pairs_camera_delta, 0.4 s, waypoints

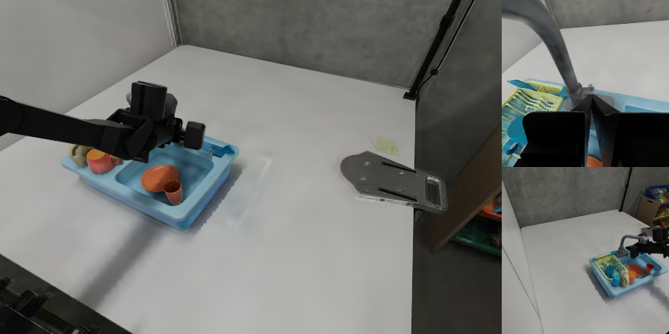R -200 -109 691, 4 -29 96, 98 22 2, 0. Camera 576, 1 -70 -71

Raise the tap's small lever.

position x=+2 y=+7 z=-13 rotation rx=+0.1 ry=+0.0 rz=-0.1 grip=+19
